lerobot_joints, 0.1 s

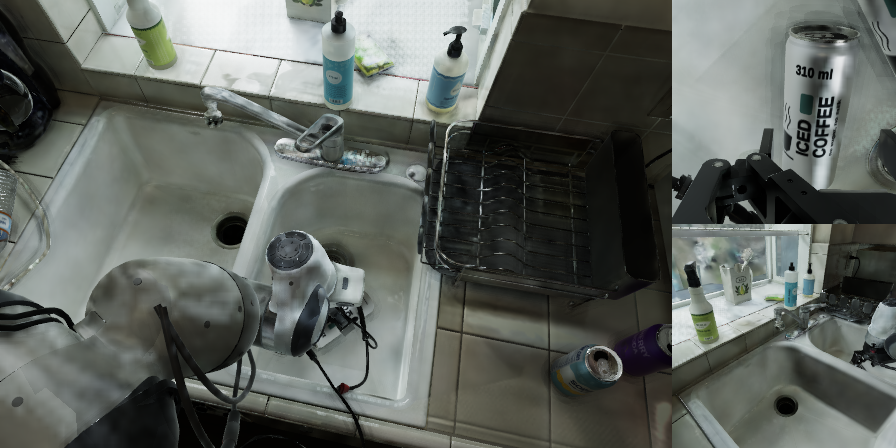R joints -7 14 -13 -144 -19 167 36, 464 -177 -115, 8 -18 -98, 62 78 -9, 77. Camera 184 -258 828, 45 13 -88, 27 -96 0
{"j1.pos": -7.3, "j2.pos": 14.3, "j3.pos": -12.7, "j4.pos": -143.7, "j5.pos": -18.5, "j6.pos": 166.6, "j7.pos": 35.7, "grip.pos": 88}

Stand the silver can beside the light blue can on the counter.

{"j1.pos": -8.2, "j2.pos": 17.6, "j3.pos": -11.8, "j4.pos": -141.8, "j5.pos": -16.2, "j6.pos": 167.2, "j7.pos": 34.6, "grip.pos": 87}
